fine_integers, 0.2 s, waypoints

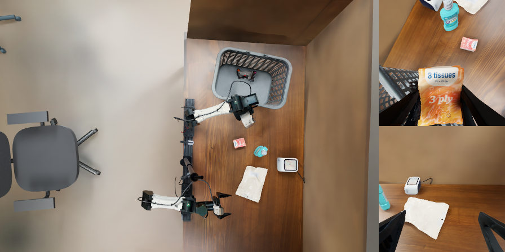R 248 -247 185, 100 7 -6, 7 -100 -3, 104. L 313 284 307, 43 -31 -85, -83 -50 -24, 52. Camera -56 186 2009, 3 2 -100, 100 3 3
24829,-24659,18510,-22386,-479,-21059,10408,31296,28382,30734,25508,-15434,8437,5208

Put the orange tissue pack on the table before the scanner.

24830,-24648,18535,-22377,-486,-21064,10405,29514,25026,28882,25014,-16216,7990,4482
